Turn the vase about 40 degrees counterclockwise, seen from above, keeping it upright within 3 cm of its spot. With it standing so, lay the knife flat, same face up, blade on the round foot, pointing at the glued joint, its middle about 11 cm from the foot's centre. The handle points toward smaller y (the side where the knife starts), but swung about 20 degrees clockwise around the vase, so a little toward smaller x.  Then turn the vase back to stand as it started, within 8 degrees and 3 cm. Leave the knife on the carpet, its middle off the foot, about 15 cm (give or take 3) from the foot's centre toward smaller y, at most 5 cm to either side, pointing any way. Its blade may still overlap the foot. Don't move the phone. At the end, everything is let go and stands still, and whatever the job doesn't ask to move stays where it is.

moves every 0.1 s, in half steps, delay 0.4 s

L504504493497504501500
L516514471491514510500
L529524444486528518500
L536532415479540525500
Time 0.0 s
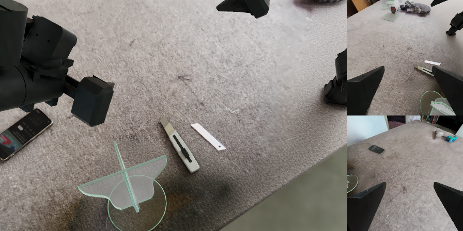C559 R522597385425564514519500598087 L463598331541564565584501446087

L532534397474548527500
L524532388474552529500
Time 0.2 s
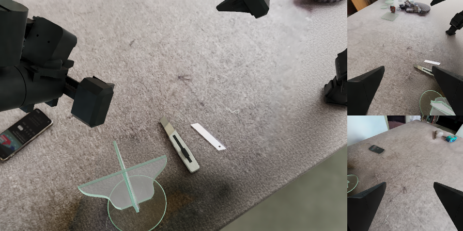C559 R522597385425564514519500598087 L464599330542565563583501445087

L514526387476552530500
L504520396479546527500
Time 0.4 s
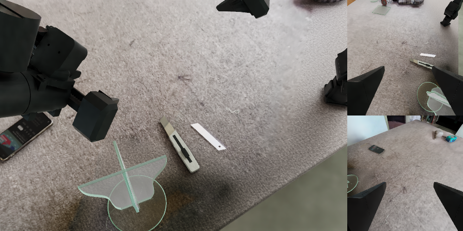C559 R522597385425564514519500598087 L467601324543572555577503436087

L498512417482536522500
L497506451487524513500
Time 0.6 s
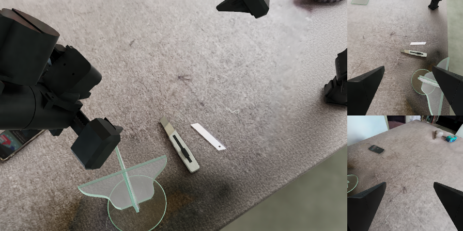C559 R522597385425564514519500598087 L470604313544580540564503423087

L498502480494510504500
L499500496
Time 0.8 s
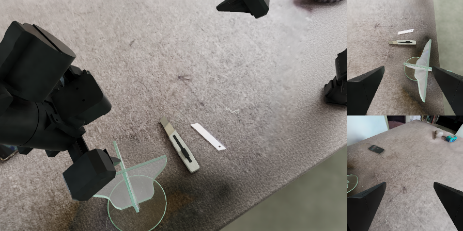C559 R522597385425564514519500598087 L471607302541587525549502413087

hold
hold
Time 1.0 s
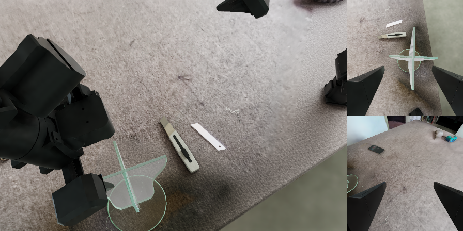C559 R522597385425564514519500598087 L470608294538591516539500408087

hold
R498502499
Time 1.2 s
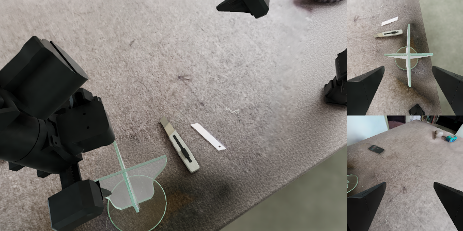C559 R522597385425564514519500598087 L470608293537592513536499407087

R491508495495502496500
R481514487488506492500
R471522478482510490500
R465530472477514486500
R459538465476518482500
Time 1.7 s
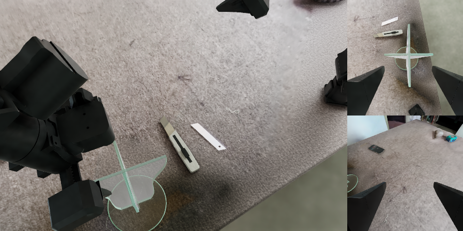C559 R522598385425565514519500598087 L470608293537592513536499407087

R457546459475520479500
R454554449476524477500
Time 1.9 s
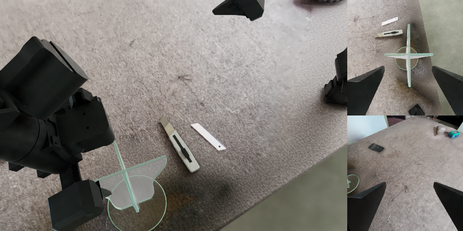C559 R520600383428568513521503598087 L470608293537592513536499407087

R453562443476526475500
R455568437479528474500
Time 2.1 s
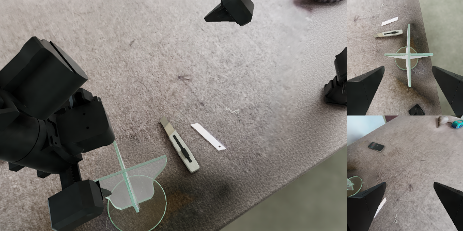C559 R517602381431571512525508597087 L470608293537592513536499407087

R459572432483530475500
R464576429487532477500
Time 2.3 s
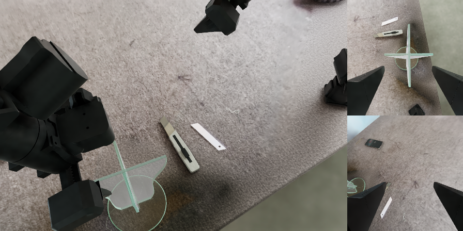C559 R512608376439579510535515593087 L470608293537592513536499407087

R471578427491532476500
R478580426495532477500
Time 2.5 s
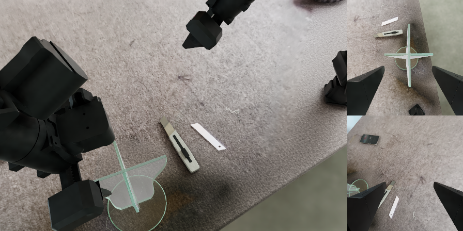C559 R509613371445583510542517589087 L470608293537592513536499407087

R486580428498532480500
R491576432501530484500
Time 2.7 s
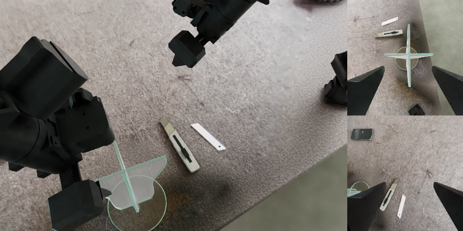C559 R504622363456589511556517581087 L470608293537592513536499407087

R496572436502528486500
R500566443504524489500
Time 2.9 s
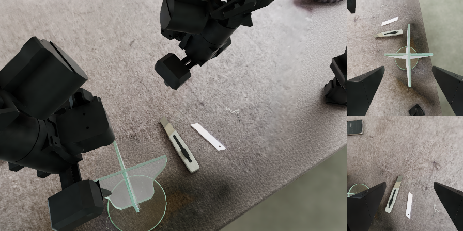C559 R501630356465593513566514574087 L470608293537592513536499407087

R503556453505520491500
R504546461506516494500
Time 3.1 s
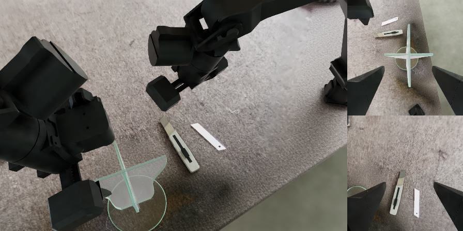C559 R500637350471594516572510569087 L470608293537592513536499407087

R505534472506512496500
R503518484503508499500
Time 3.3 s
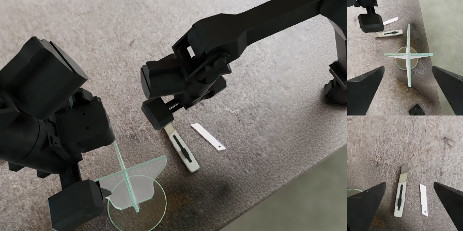C559 R500646342479596521580504560087 L470608293537592513536499407087

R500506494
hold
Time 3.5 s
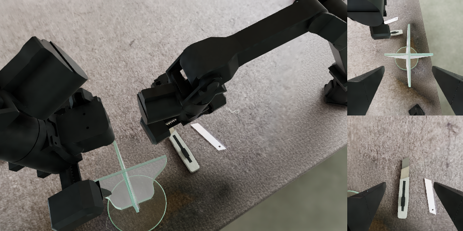C559 R501651338484596524584501554087 L470608293537592513536499407087

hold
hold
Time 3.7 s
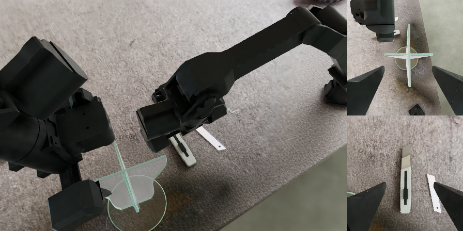C559 R501654335486595527586498551087 L470608293537592513536499407087

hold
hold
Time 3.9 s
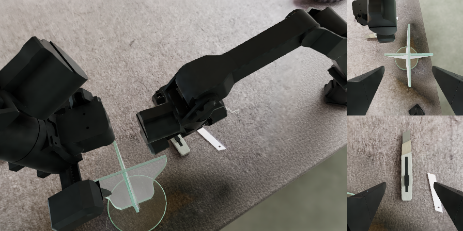C559 R501655335486595527586498550087 L470608293537592513536499407087

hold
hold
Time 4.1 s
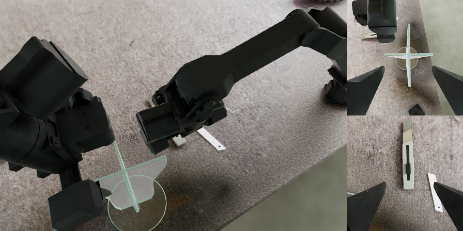C559 R501655335486595527586498550087 L470608293537592513536499407087

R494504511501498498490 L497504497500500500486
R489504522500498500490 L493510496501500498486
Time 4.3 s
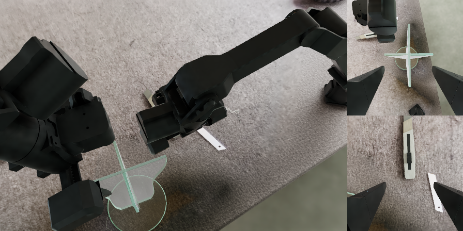C559 R501655335486595527586498550087 L470608293537592513536499407087

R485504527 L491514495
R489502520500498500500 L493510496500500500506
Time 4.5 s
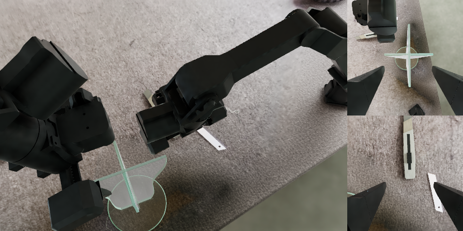C559 R501655335486595527586498550087 L470608293537592513536499407087

R488502517500498500488 L496510494502500501483
R487504521502498501491 L494512494503500499489
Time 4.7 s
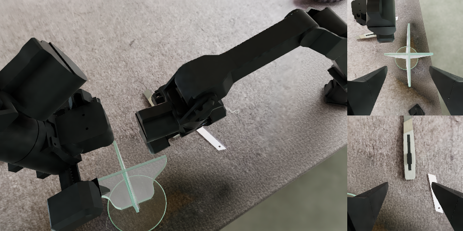C559 R501655336486595527586498551076 L469608293537592513536499407071

R486504525 L491514495501500498495
R486504523500498500505 L491512495501500498507
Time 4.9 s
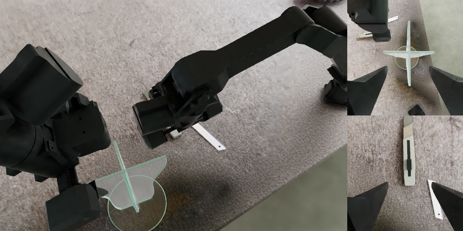C559 R499655339486595527586498551077 L469610292538592514537499407072

R486504523 L494512494
R489502515 L495508496
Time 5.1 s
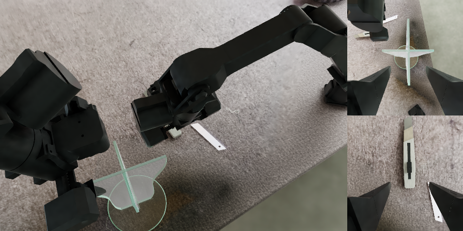C559 R498656340486595527586498552066 L468611292538591514536499407057

R492504512500498500491 L498510499500500500486
R492508512500498500491 L502514501501500498486
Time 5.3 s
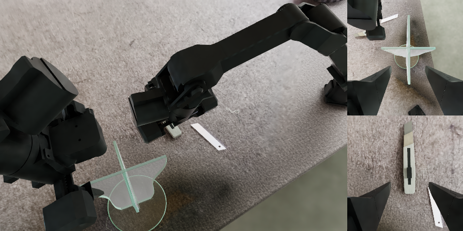C559 R497656343485595528585498552067 L467612291539591514537499407058

R492510512 L503516499
R492508512500498500505 L501514498500500500507
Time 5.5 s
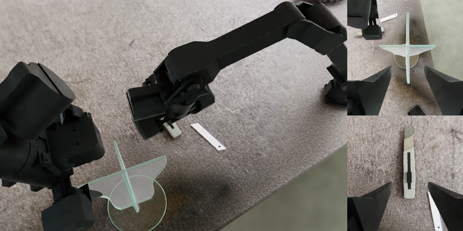C559 R495656345486595527585498552066 L467613291539591515537499407058

R495506509 L502510501
R499508504500498500492 L503510503500500500489
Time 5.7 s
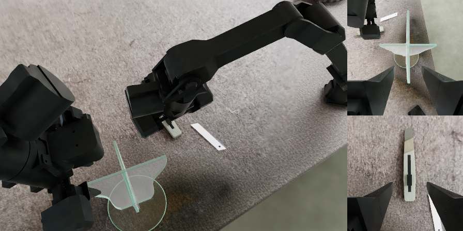C559 R495657346485595527585498553056 L466614291539591515537499407043

R499508502500500500492 L504510501500500500486
R500510500 L504510501
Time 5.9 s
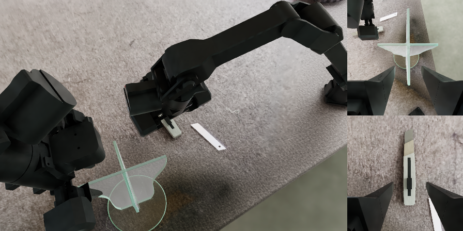C559 R494658348486595527585498553057 L467616291539591515537499407044

R500510500500500500505 L504510501500500500507
R501510498 L504510501
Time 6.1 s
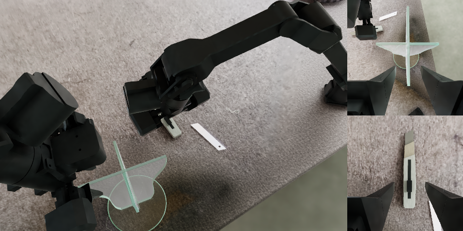C559 R493659349485595527584498554053 L467617291539591515537499407040

R500510500 L504510501
R500508500 L503508503
